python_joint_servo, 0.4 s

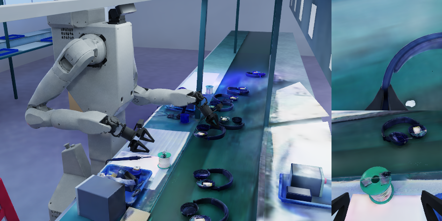R joints 43 -6 -4 134 -14 -30 5, 363 -219 121, 88 17 -45, 11 -98 -16, 89. L joints -1 24 -8 -104 24 54 0, 594 260 66, 68 -15 -72, -21 -98 1, 5. Camera 982 -1645 868, -33 88 -34, 94 35 0
right.servo_j([0.746, -0.103, -0.078, 2.343, -0.241, -0.518, 0.094])
right.gripper.move(0.089)
left.servo_j([-0.014, 0.422, -0.141, -1.814, 0.416, 0.950, 0.003])
left.gripper.move(0.005)

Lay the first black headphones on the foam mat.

right.servo_j([0.948, -0.294, -0.018, 2.394, -0.103, -0.501, 0.187])
right.gripper.move(0.055)
left.servo_j([-0.306, 0.412, -0.151, -2.113, 0.504, 0.935, -0.230])
left.gripper.move(0.000)
